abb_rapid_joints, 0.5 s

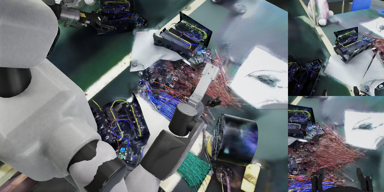R joints -8 13 2 -124 10 62 4, 467 -229 166, 79 9 -60, 14 -99 3, 70. L joints 8 21 -18 -117 0 53 -47, 461 279 179, 74 -35 -58, -40 -92 3, 61. Camera -32 -374 973, 37 33 -87, 67 -74 0
T_ROB_R: MoveAbsJ [-8.4,13.5,2.0,-124.4,9.5,61.8,4.3], vmax, fine, tool0;
T_ROB_R: g_MoveTo 70.4;
T_ROB_L: MoveAbsJ [8.1,21.0,-17.9,-117.2,0.1,52.7,-46.6], vmax, fine, tool0;
T_ROB_L: g_MoveTo 61.1;

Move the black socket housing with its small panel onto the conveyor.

T_ROB_L: MoveAbsJ [3.4,32.7,-1.8,-113.1,-2.2,45.1,-62.4], vmax, fine, tool0;
T_ROB_L: g_MoveTo 39.6;
